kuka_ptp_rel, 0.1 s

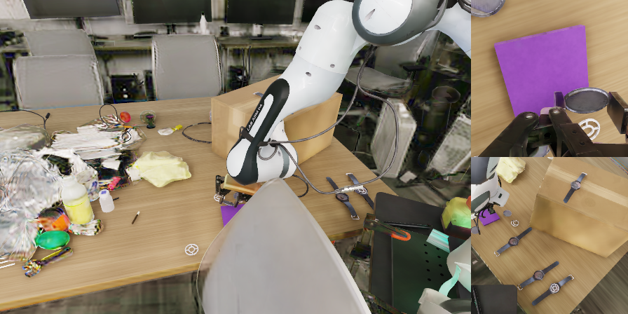R joints -14 54 7 -112 26 185 29, 621 -97 50, 33 3 -94, 85 43 31, 41. Camera 309 544 700, 35 -76 -55, -90 -43 3

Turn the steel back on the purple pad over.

PTP_REL {A1 -1.84, A2 0.09, A3 1.57, A4 0.15, A5 1.38, A6 -0.82, A7 0.93}
GRIP(1.2)
